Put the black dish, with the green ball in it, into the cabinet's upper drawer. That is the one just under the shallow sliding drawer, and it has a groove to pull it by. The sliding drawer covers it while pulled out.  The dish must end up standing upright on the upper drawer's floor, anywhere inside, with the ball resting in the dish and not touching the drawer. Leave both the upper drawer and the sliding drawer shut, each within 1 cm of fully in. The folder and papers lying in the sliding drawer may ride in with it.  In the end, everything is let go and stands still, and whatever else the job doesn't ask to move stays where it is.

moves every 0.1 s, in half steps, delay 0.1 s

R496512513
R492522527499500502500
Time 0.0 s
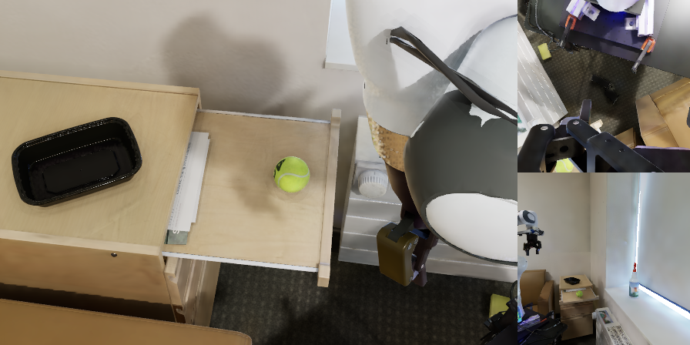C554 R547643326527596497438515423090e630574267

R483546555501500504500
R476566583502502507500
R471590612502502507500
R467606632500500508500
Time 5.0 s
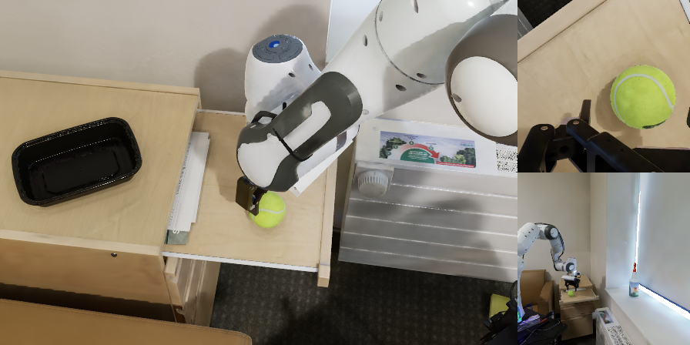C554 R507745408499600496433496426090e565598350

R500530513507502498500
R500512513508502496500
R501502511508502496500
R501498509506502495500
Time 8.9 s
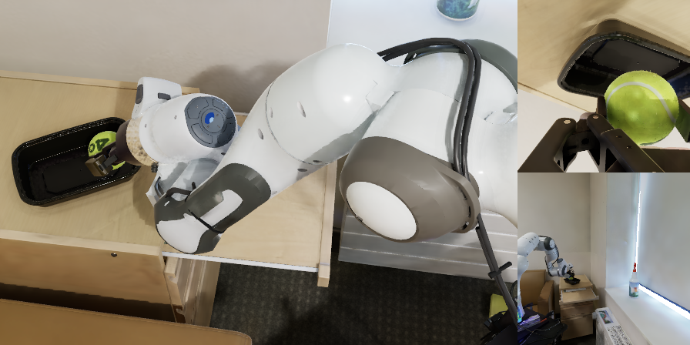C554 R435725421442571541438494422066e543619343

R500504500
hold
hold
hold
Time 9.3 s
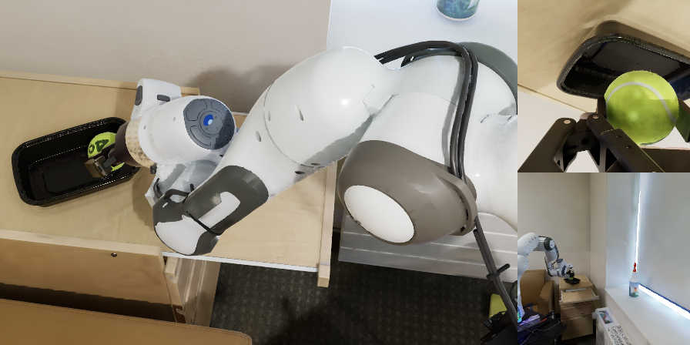C554 R435726421442571541437494423066e542620343

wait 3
R486508510
R469514524
R456526532
R448536540
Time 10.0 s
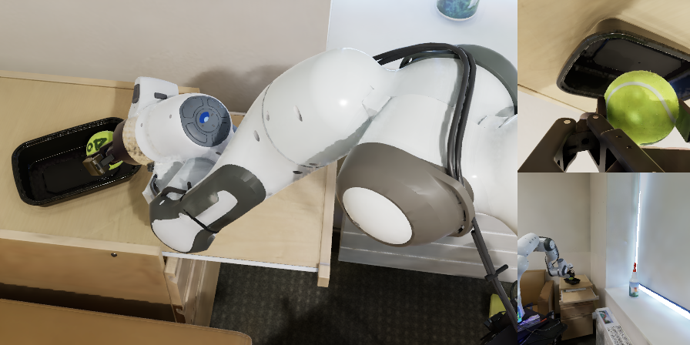C554 R433726422443571541437494423066e542622343

R446546540
R446550538
R451548535
R456544532
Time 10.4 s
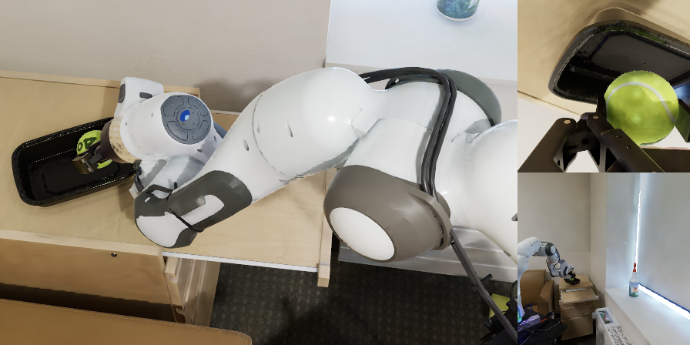C554 R427732427444572541437495423066e540632344

R466538527
R471534525
R481528521
R486526519
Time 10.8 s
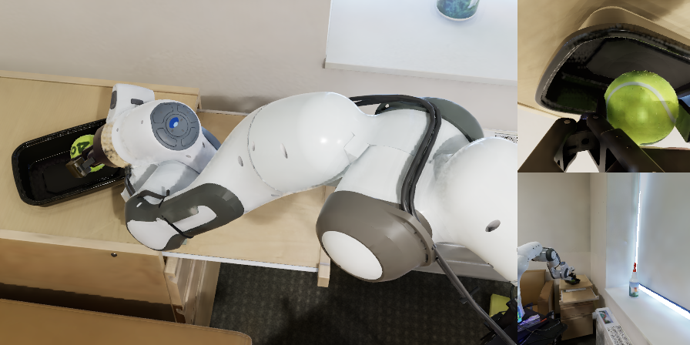C554 R423737429444572541437495423066e539643345

R491520516
R493516515
R496512513
R498510512
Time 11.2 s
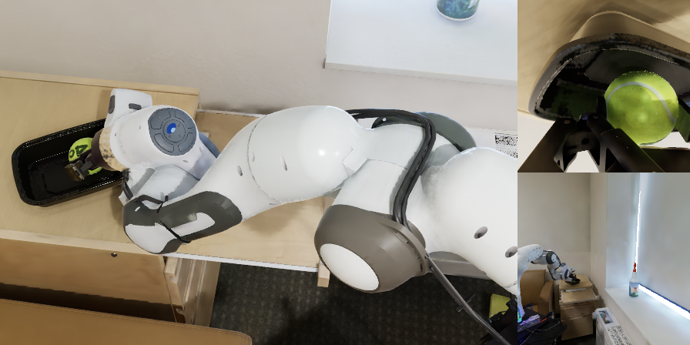C554 R421740430443571542437495423066e539648345

R501506511
R501504509
R501502509
R501502509
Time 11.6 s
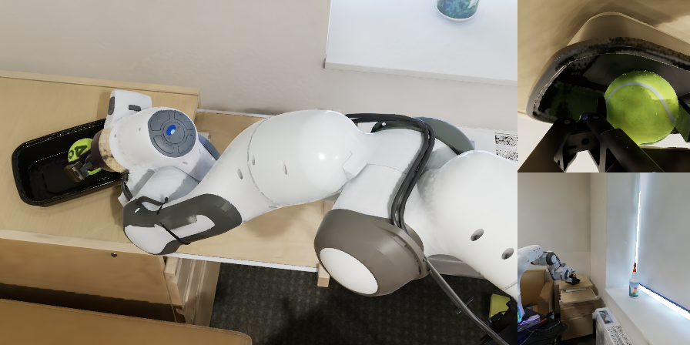C554 R421741430443571542437495423066e539650345

R503502509
R504502508
R503502505
hold
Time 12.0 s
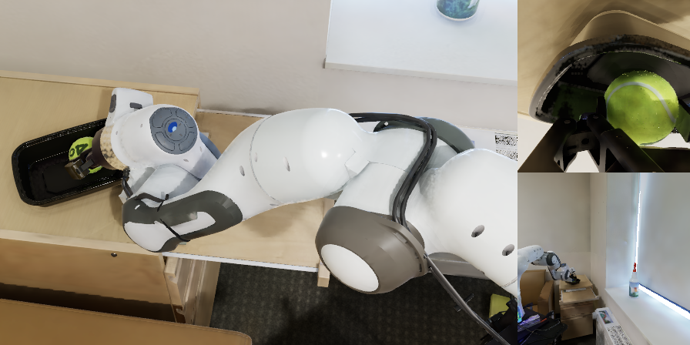C554 R421741431443571541437494423066e540650346

hold
hold
hold
R501500498500500500517
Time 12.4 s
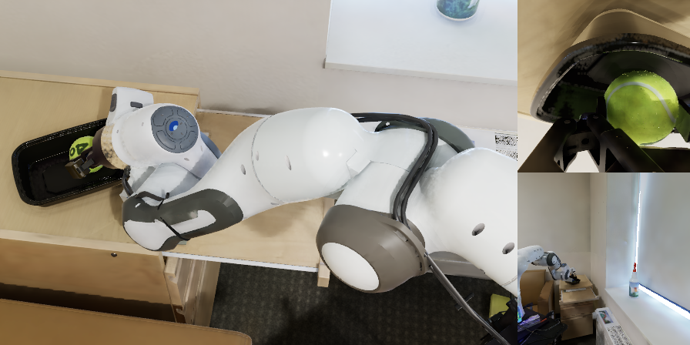C554 R421741431443571541437494423066e540651346

R501498498500500500517
R508488494500500500517
R516480488500500500510
R535458475
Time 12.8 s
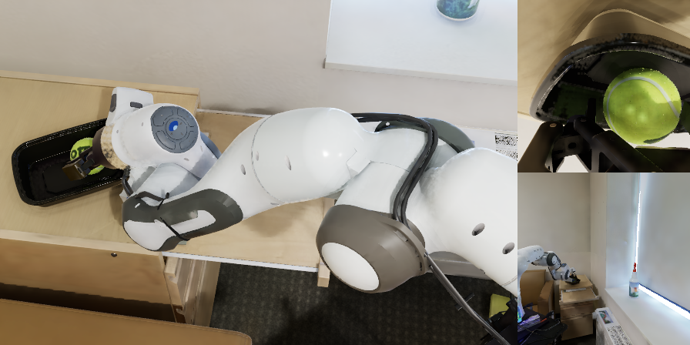C554 R421741431443571541437494423082e540650346

R552438462
R590426448
R623418436
R668436431497502495500
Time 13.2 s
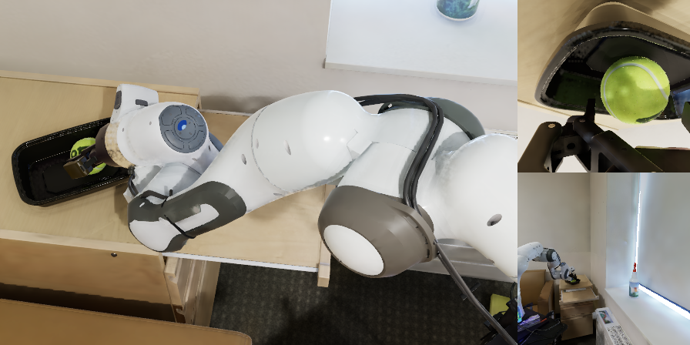C554 R424735429440569542438493422083e540640346

R706458430496502492500
R737492425491504489500
R752514418487506488500
R746516411479516487462
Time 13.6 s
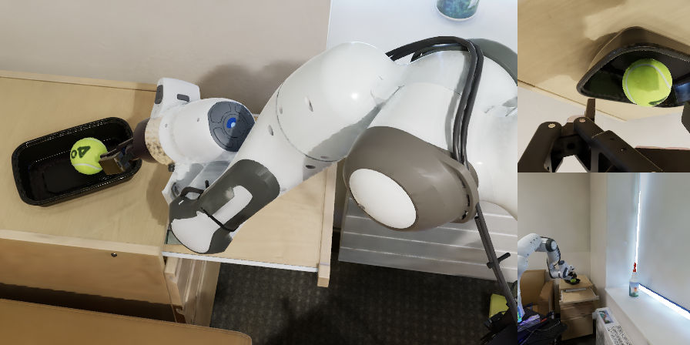C554 R444729425441569543436493423083e546620347

R731504413472524489462
R713496416464534489466
R704492423457544491476
R700494429453552489486
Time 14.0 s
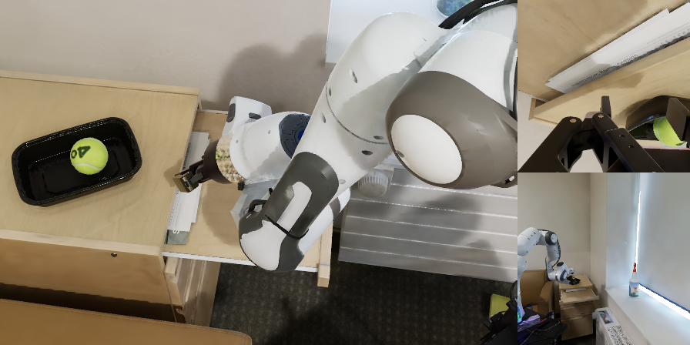C554 R474735417451577540428489431054e554606348

R698500430449554488500
R697502434449556488500
R695502433451558489500
R694504435452558487500
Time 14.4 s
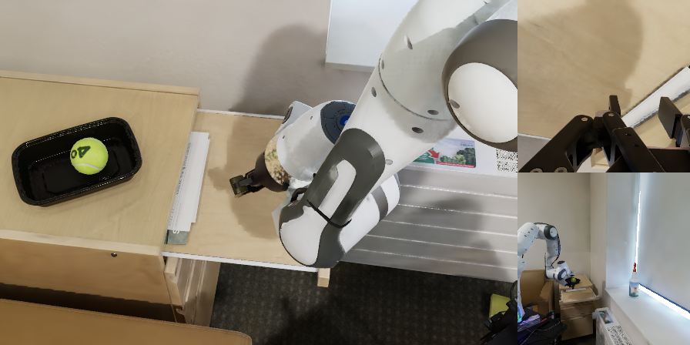C554 R500738410464588531413481454044e565596348

R692506434452558487500
R688506435454558488500
R685504438454560488500
R672524441457556489500
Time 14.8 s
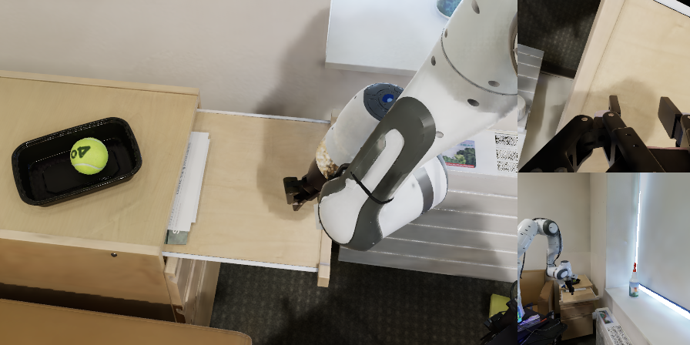C554 R525742404477596516404480482044e578589350

R656544444462552488500
R610574455473538492500
R566598464483528495500
R522600476490518497500
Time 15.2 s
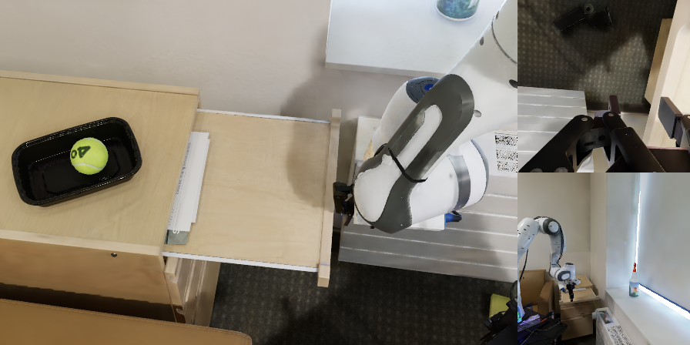C554 R546749398485599503401485504044e587589353

R495592490496514499500
R480562504503514499500
R472534510504512499500
R471512512505512497500
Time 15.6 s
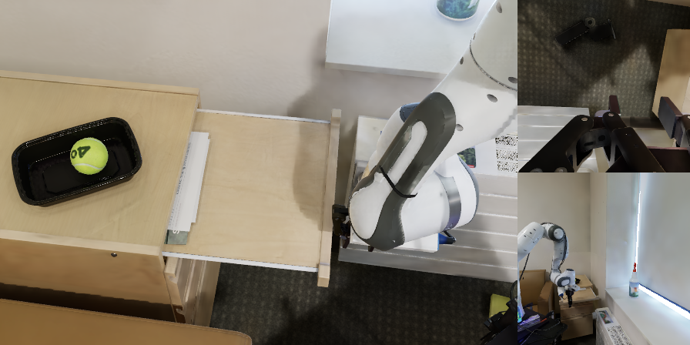C554 R544762395485599499401485507044e584598360

R473498513505512497500
R476494511503512497500
R472494510503510499500
R457498510502510501500
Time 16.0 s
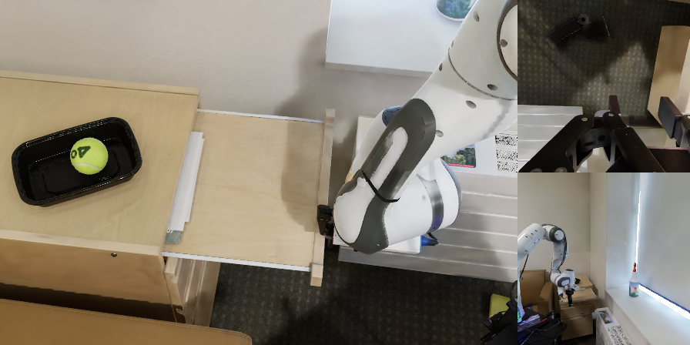C554 R538763397484599500402484507044e580600360

R443500509501510503500
R414504513500510506500
R388506515501510511500
R367508517500510513500
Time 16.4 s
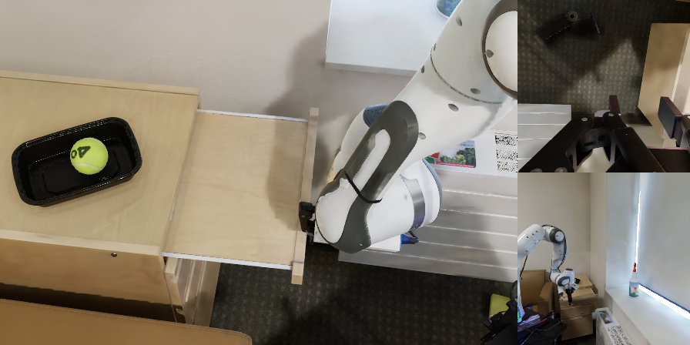C554 R529762398482598501402481507044e576602360

R356510518500510513500
R352512519500512513500
R351514520500512513500
R353516521500510515500
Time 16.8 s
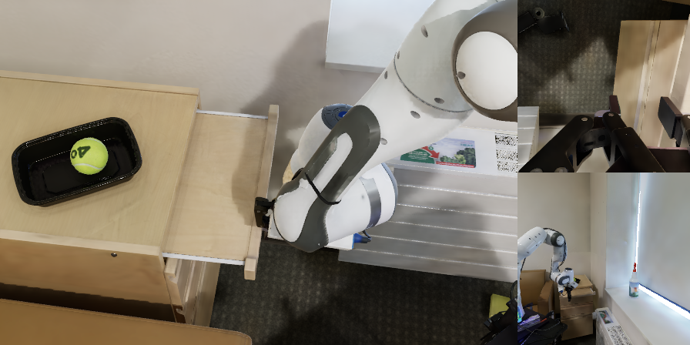C554 R507763400474597502404474507044e570608361

R355516522500510515500
R365518523500510515500
R375518524498510512500
R399518521500510508500
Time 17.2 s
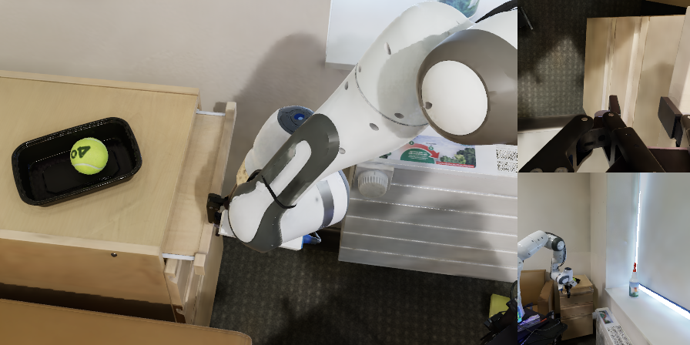C554 R485764402466594503406466507044e563616361

R419516519498510506500
R447514515499510504500
R469512511499510502500
R500500500500500500500
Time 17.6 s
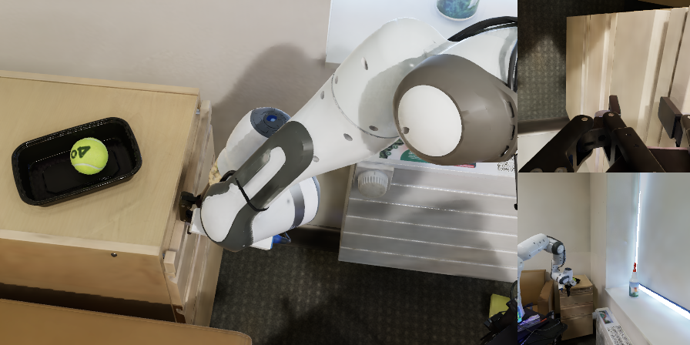C554 R474765404463593503407463507044e559622360

R500500500
hold
hold
hold
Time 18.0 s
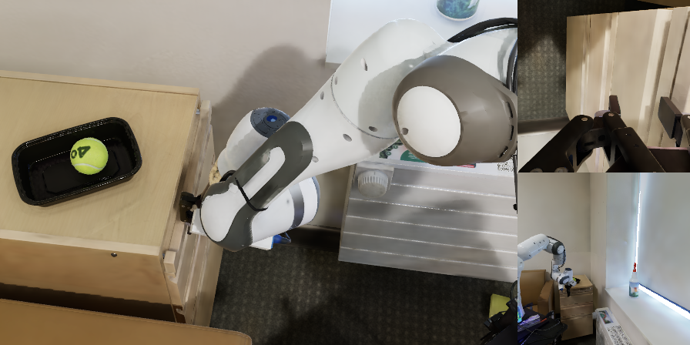C554 R474766404463593503407463507044e558622360

R520492490504500493500
R542484480511500485500
R563476461521498473500
R580466445530498465500
R572458430535498463500
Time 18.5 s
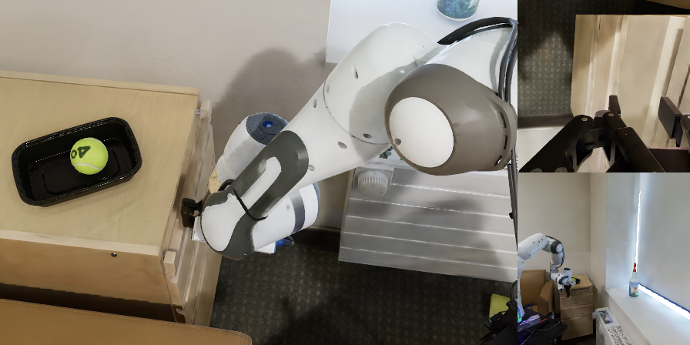C554 R477767402469595505405469502044e554620355

R561450420537498463500
R541450416538496466500
R528452417539494468500
R521458421539492470500
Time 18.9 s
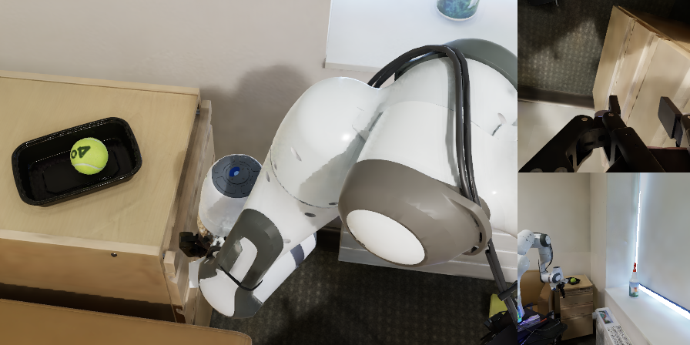C554 R481764389486597520401488491044e539613331

R518464424539492470500
R498480445536494471500
R479498468533496475500
R461514503524498482500
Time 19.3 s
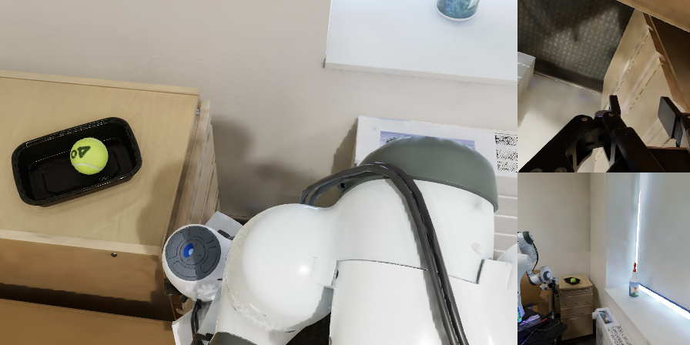C554 R479761373499594535402506481044e530614302

R449526534518500491500
R443532555512502495500
R442532566509504499500
R442530559509506499500
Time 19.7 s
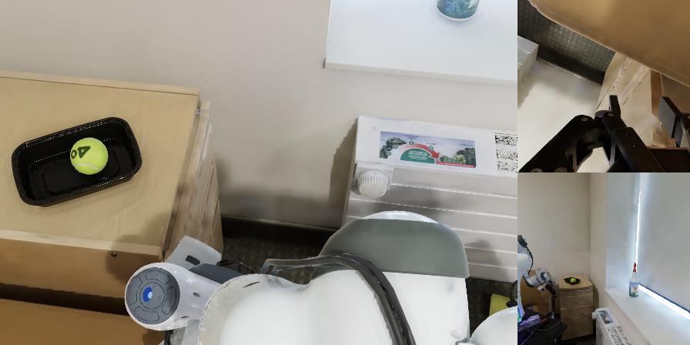C554 R472766371504591542404515477044e527624292

R442528553506504500500
R458518541506506500500
R475506534506506502500
R489498528506506502500
